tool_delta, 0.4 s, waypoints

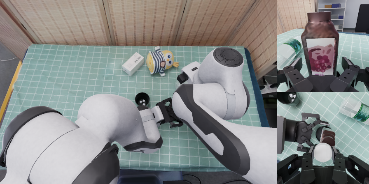R 210 660 227, 0 100 -1, 85 1 52, 36. L 213 797 236, 91 26 33, 34 2 -94, 85. Camera 865, -1 92 38, 100 1 0

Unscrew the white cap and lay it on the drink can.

R501500500499501500464 L530501422500499500501
